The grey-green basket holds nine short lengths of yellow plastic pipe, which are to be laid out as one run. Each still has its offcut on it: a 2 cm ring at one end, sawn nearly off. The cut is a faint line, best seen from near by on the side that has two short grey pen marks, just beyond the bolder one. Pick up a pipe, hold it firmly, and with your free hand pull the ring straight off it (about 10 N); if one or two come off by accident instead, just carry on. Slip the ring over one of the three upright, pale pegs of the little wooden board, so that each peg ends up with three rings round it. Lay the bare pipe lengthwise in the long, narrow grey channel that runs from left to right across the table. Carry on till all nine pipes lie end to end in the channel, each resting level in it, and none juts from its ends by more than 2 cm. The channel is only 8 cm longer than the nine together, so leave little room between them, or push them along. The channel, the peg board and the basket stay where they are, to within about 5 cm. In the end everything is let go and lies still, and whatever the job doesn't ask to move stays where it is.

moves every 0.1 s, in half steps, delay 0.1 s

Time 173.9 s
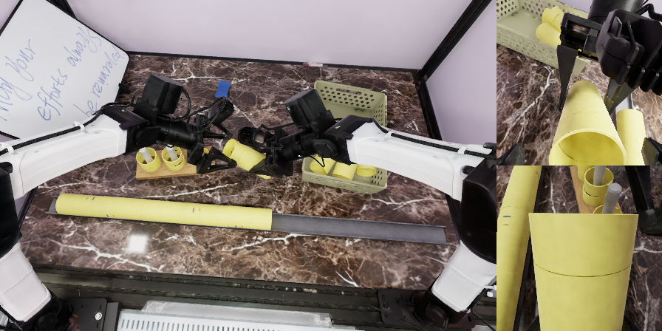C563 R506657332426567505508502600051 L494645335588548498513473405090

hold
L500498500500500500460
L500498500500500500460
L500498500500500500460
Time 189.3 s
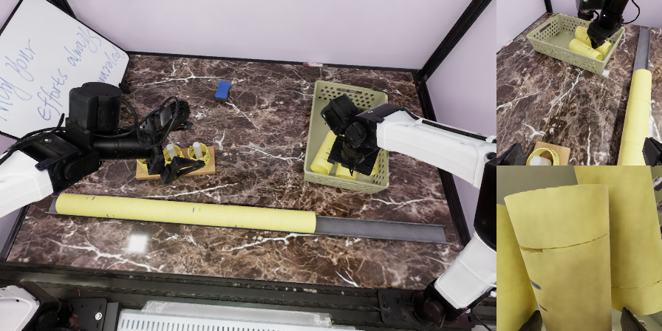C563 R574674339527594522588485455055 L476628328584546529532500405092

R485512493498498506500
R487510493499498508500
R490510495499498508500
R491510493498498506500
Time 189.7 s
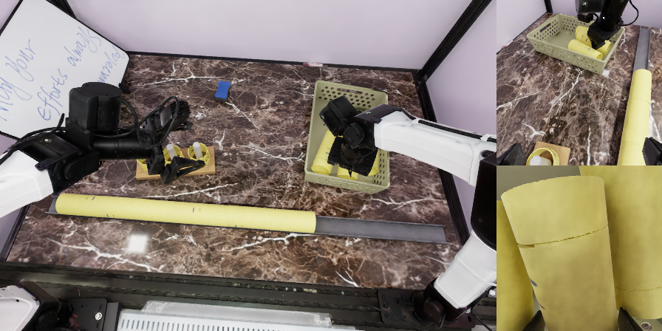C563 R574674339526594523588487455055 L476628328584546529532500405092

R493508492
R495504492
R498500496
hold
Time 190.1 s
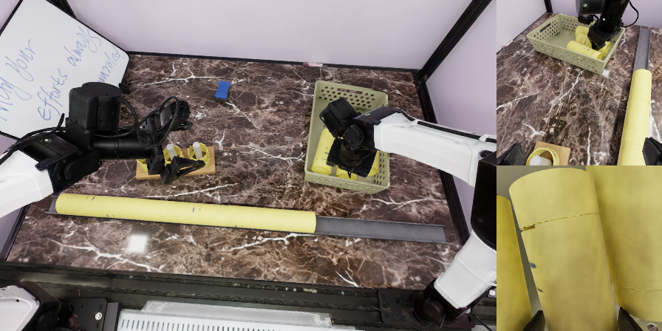C563 R573675339525594522589487455055 L476628328584546529532500405092

hold
hold
hold
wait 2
R498502498496498502500
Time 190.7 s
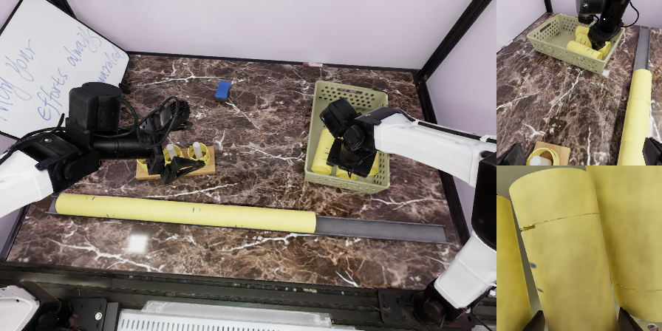C563 R573675339525594522589487455055 L476628328584546529532500405092

R498502498496494504500
R500506496492488507500
R500510496489484509500
R502510496487482509500
R504504504489480509500
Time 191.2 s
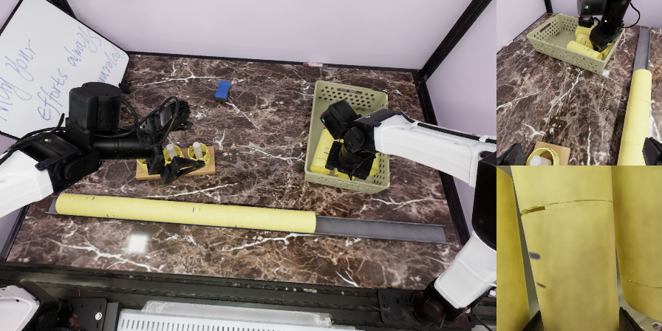C563 R572677336519597518592489462055 L476628328584546529532500405092

R506504506492482507500
R506502506492484505500
R504502506496490502500
R507498508500494500500
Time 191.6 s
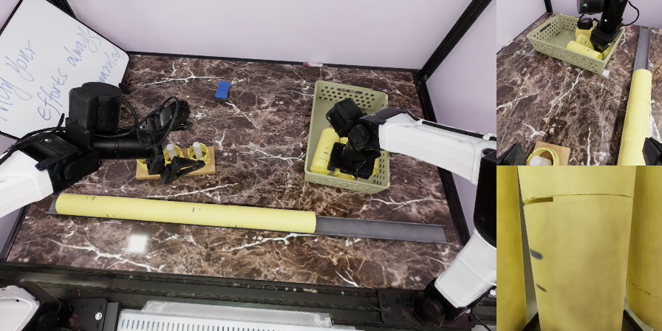C563 R572678336513598515595492470055 L476628328584546529532500405092

R507498510
R509498509
R509496511
R509496511
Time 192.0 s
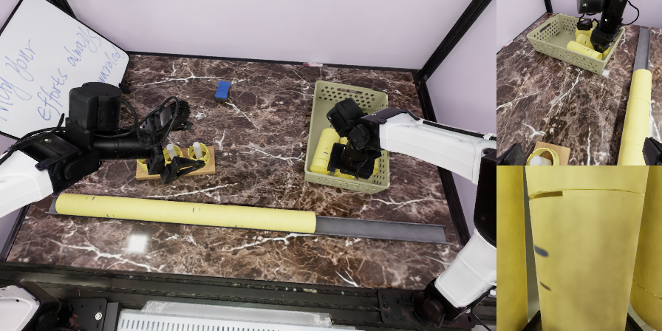C563 R572678336512598514595492471055 L476628328584546529532500405092

R507496510
R505496508
R503496508
R503496508
R503496508
R502496506
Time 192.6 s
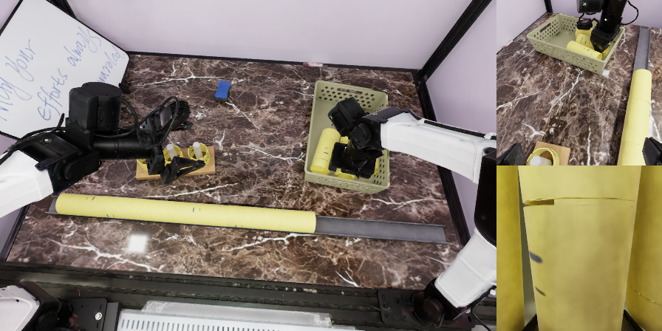C563 R572678336513598515595492471055 L476628328584546529532500405092

R500498506
R500498506
R500498504
R500498504
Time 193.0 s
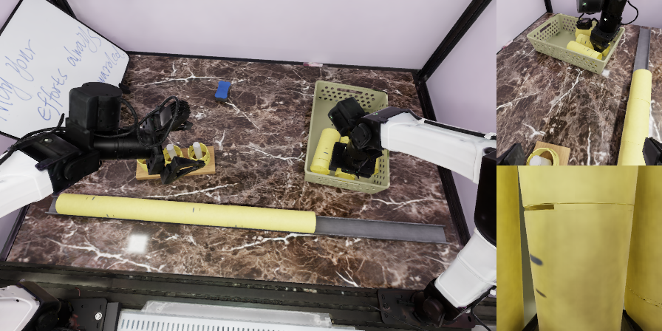C563 R573678337513598515595491471055 L476628328584546529532500405092

hold
hold
hold
hold
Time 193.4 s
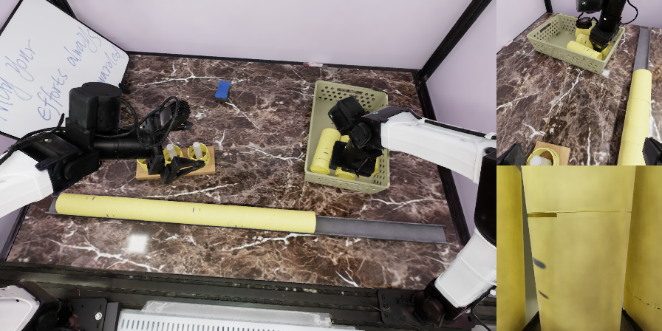C563 R573678337514598516595491471055 L476628328584546529532500405092

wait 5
R498502498498500500460
R498502498498500500460
R498502498498500500460
R500502496498500500460
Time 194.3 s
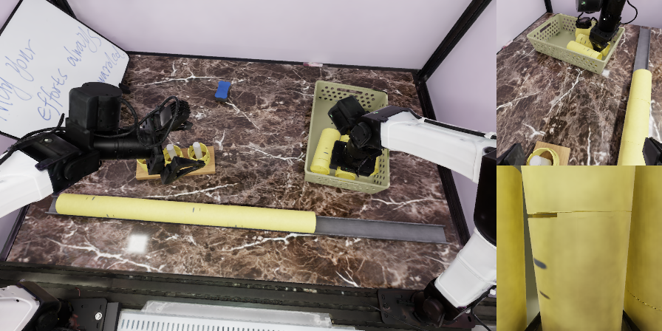C563 R573678338514598516595492471052 L476628328584546529532500405092

R500502496498500500460
R500492496
R500484496
R500460500
R502440502500498502490
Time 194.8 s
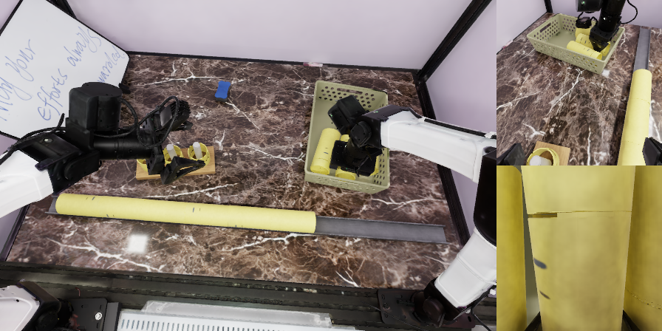C563 R573677337514598515595491471052 L476628328584546529532500405092

R502416504504492504490
R504400502508486503490
R504400498508484505490
R492396499515474507490
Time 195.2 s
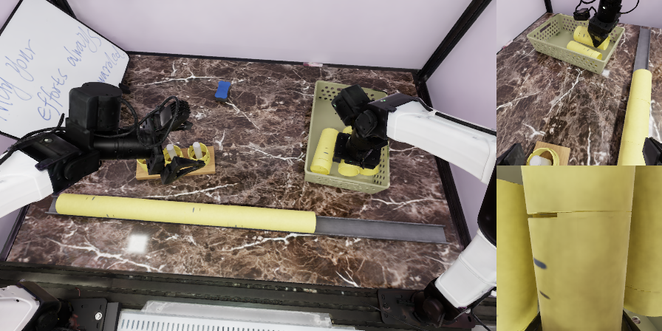C563 R573667339513598517596491474052 L476628328584546529532500405092

R484400497517464509490
R463418491519454511490
R445432492523448512490
R429450491525446512490
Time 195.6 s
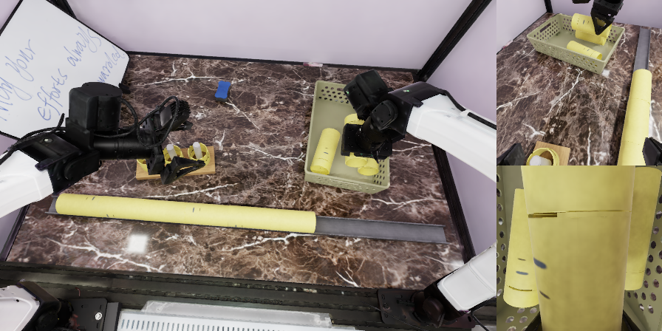C563 R572655339507596525599495489052 L476628328584546529532500405092

R415466490527442514490
R415480486527442512490
R415480490527442514490
R413474494531442516490
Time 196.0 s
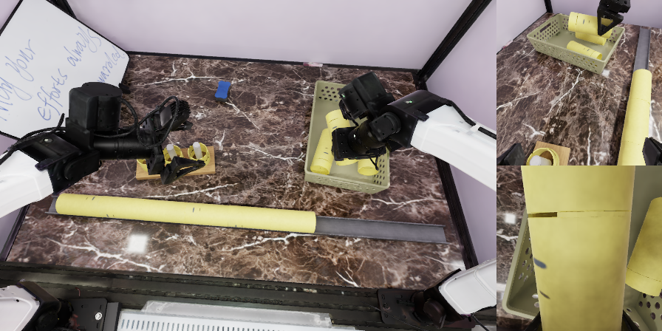C563 R560653337495593535598499519052 L476628328584546529532500405092

R410468499531442518490
R410468497534442520490
R408468497534442520490
R407474495534442520490
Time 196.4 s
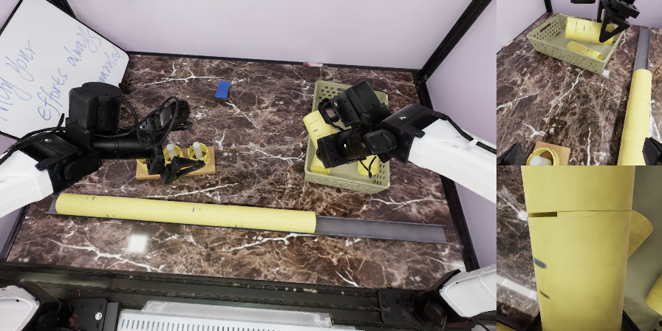C563 R551652337482589541592500540052 L476628328584546529532500405092

R405474495534440520490
R403476495534440522490
R403476493534440522490
R403478491534440522490 L504500504496502498500
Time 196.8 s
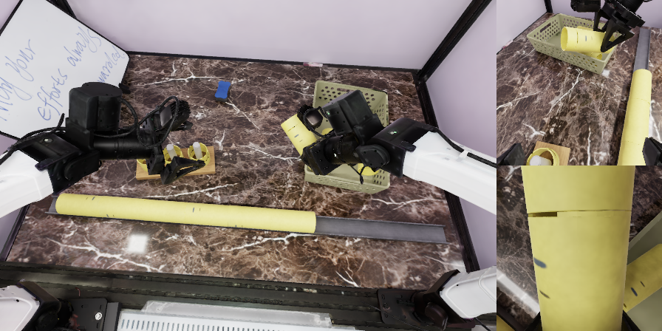C563 R540653336468584544579498562052 L476628328584546529532500405092

R401478491534438522490 L509498507494504498500
R401482489534438522490 L519496517486508499500
R401488487534438522490 L527494518480514499500
R405496485530440520490 L533498514472518500500
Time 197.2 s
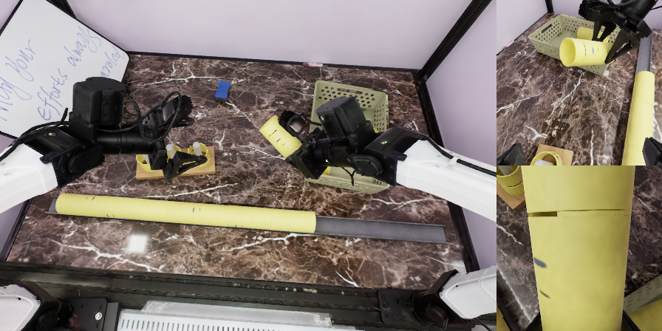C563 R529651336452576543561493579052 L478627332584546527532498405092

R411496484527444518490 L531506506468522500500
R421492486525450518490 L526512494466522500500
R431486485521456518490 L519514487468520500500
R439484484519462519490 L514514479472518500500
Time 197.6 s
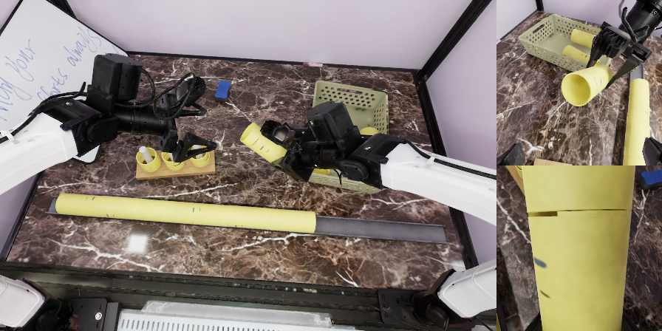C563 R520654335441571538544488589052 L483627337586548516525488404092

R447484484517468517490 L512510477476516500500
R451484484515470515490 L511508479480514499500
R455484483513474515490 L509508481482512499500
R455486483513474515490 L509510479484512499500
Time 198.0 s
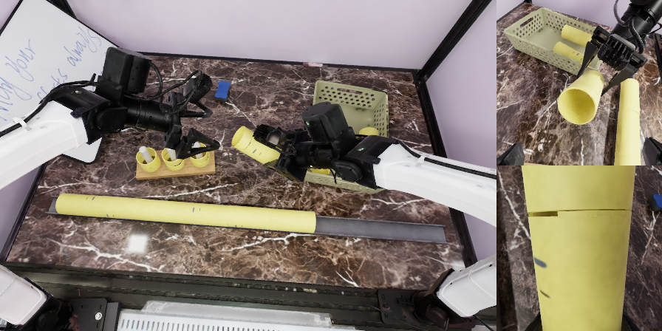C563 R516654335436568535535485593052 L485628337586550509521481404092

R455484483513474515490 L509510479484512499500
R459482483511478515490 L509508479486512499500
R465480485509482513490 L507504479488510499500
R469478486507486514490 L505504480490510499500
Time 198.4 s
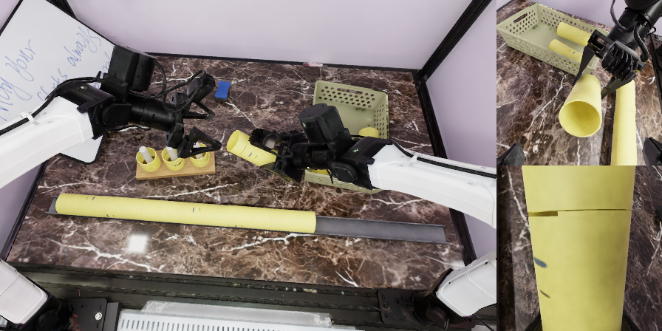C563 R514655334433567533529483594052 L486629337586550506520477405092

R473478488507488514490 L503502480490508499500
R473478488507488514490 L503502482492508499500
R473478490507488512490 L503502482492508499500
R477482490505490510490 L503502484494506498500
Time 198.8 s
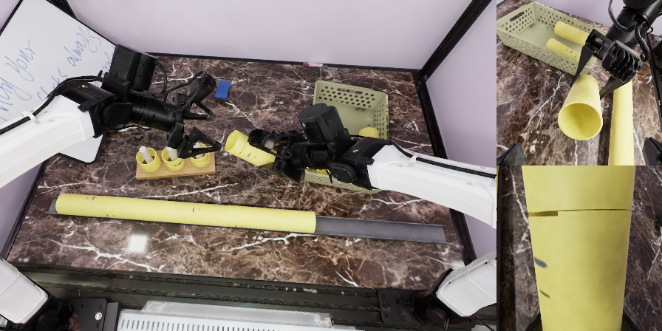C563 R512653334431565532527482595052 L486629336587550503518476405092

R485488491503494508490 L503500488494504498500
R494492496 L501500492
hold
R504502498
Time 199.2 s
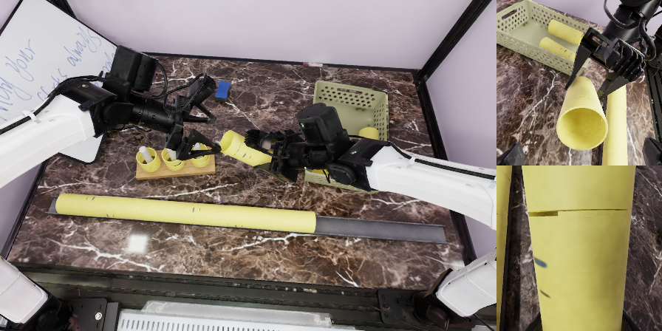C563 R510651333427561531525481595052 L486629335587549501516473405092

R506504498
R506504500
R504502500
hold
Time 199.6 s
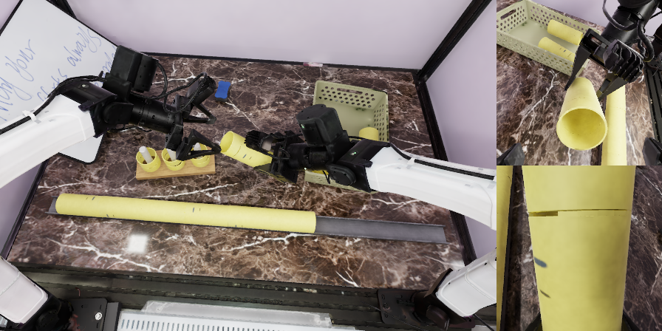C563 R510652333428562531524482595052 L486629335587549501516473405092

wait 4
L502504502
L506508500
L512518499502500498500
L518526501
L524536496500498498500
L527540492
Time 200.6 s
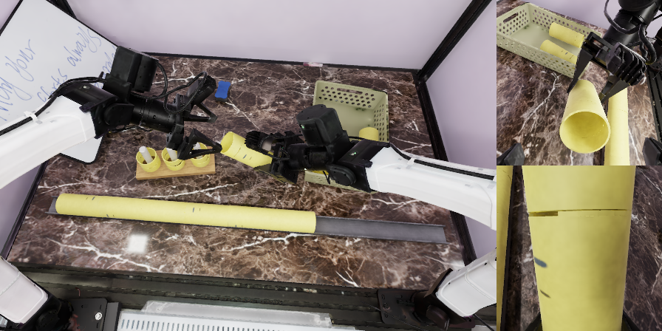C563 R510652333428562531524482595052 L487630336588548502516474405092

L527540492
L522532496
L516530501
L516530501
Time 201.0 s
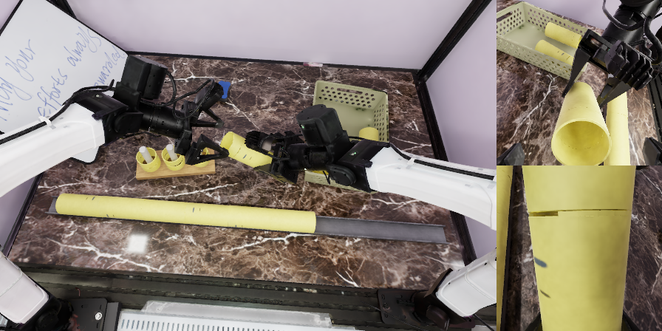C563 R510652333428562531524482595052 L491632335589546500515473405092

L516532499
L516534497
L514534497
L512532499
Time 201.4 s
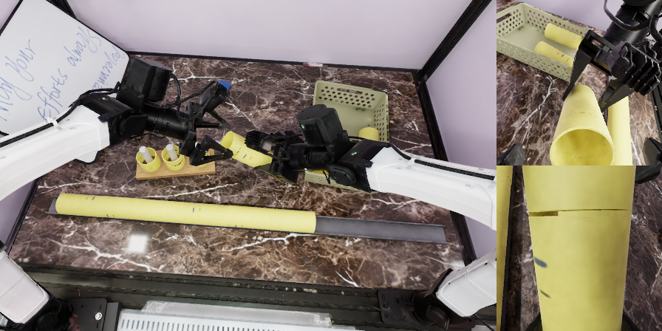C563 R510652333428562531525482595052 L493634334589546500514473405092

L508528499
L506528498
L504526498
L504524498
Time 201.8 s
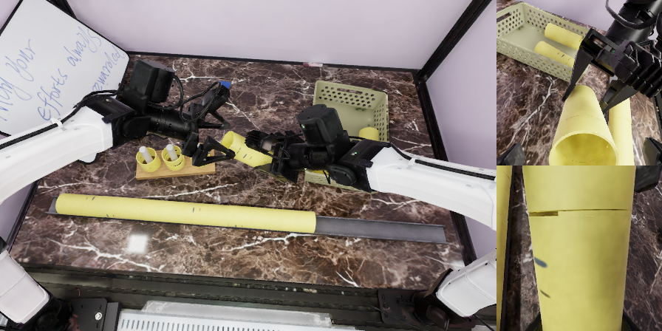C563 R510652333428562531525481595052 L493634335589546501515473405092

L504524498
L502524498
L502522496
L500514498
